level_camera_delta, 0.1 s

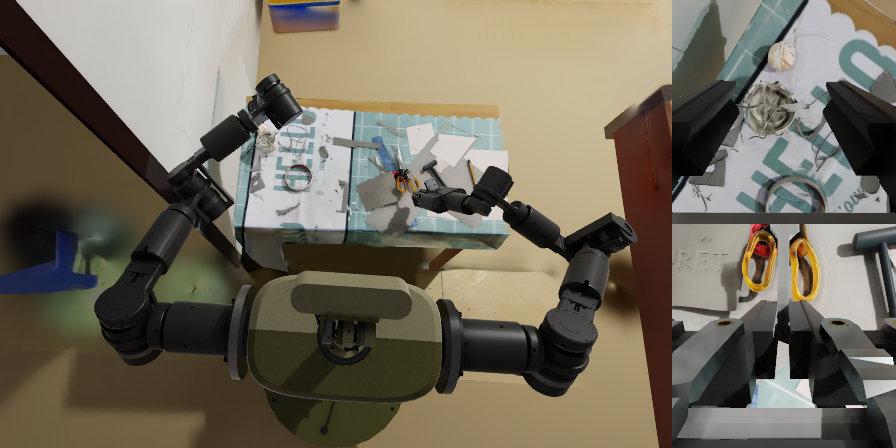R 267 1194 463, -19 88 43, 92 0 39, 6. L -199 1123 665, -17 94 29, 86 0 51, 55. Camera 1257, 1 96 30, 100 -1 0

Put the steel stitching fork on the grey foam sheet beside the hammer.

R566502514497503499494 L475528532505499502502
